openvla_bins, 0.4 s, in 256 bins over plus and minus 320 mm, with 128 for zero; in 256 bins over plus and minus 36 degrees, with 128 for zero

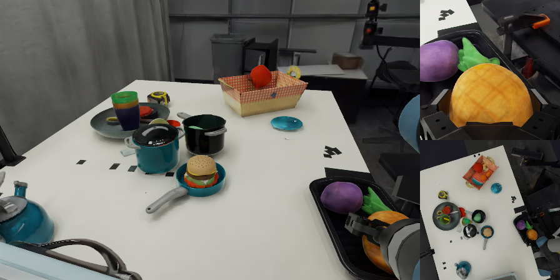R 292 151 435, 38 16 91, 86 29 -41, 85. Camera 403, -1 -87 -49

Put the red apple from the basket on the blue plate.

125 125 120 128 128 128 254
